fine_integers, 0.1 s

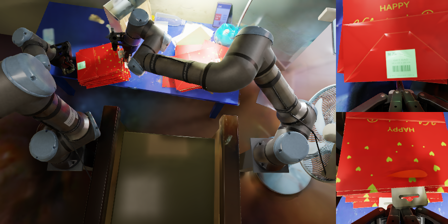R 474 226 207, -8 35 -93, 98 21 -1, 0. L 419 476 204, 6 -30 -95, -98 -21 0, 0. Camera -155 -7 1258, 31 1 -95, 1 -100 0
47368,22550,20691,-17873,-22004,-3263,0,41871,47606,20362,22753,-18344,3564,0

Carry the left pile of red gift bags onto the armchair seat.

44007,20992,23621,-18955,-21112,-3597,0,41501,45796,22888,21584,-19426,3452,0
